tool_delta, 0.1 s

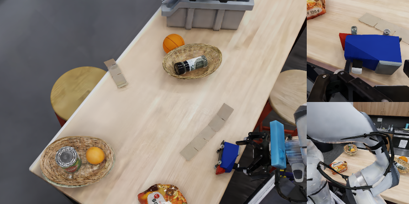R 270 966 352, -81 58 12, 15 0 99, 88. Camera 997, 0 87 50, 100 0 0

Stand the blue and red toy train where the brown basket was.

R494496505500497500496
